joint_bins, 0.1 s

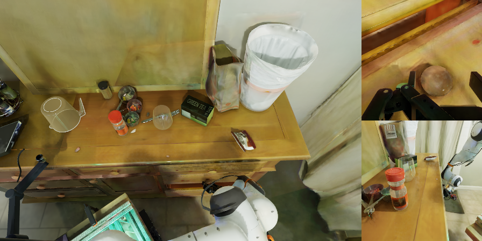R joints -15 88 14 -85 61 138 -115, 467 159 -387, -6 80 -60, -68 41 61, 74. Camera 167 -7 820, 30 43 -85, 81 -58 -1

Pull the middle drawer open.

128 128 128 128 128 128 127 208
